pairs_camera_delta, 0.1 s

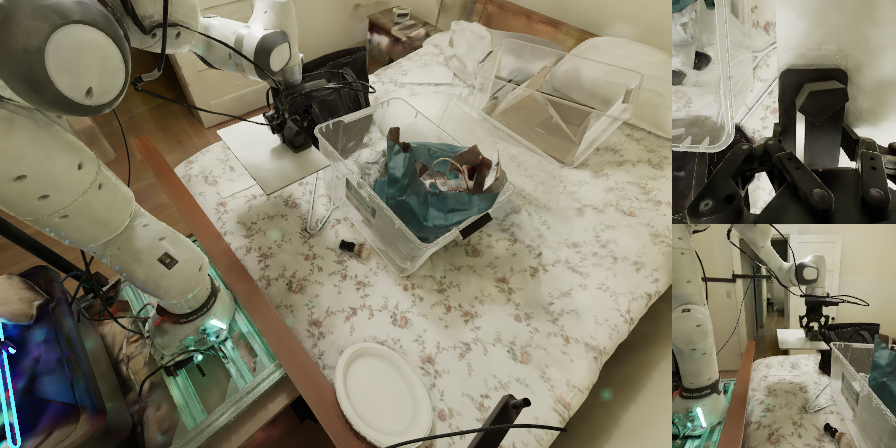R -127 -257 894, 0 58 82, -81 48 -34, 61. Camera 901, 0 -56 -83

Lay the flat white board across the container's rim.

position x=+72 y=-49 z=+29 rotation rx=+0.7 ry=-0.7 rz=-0.7 grip=-40
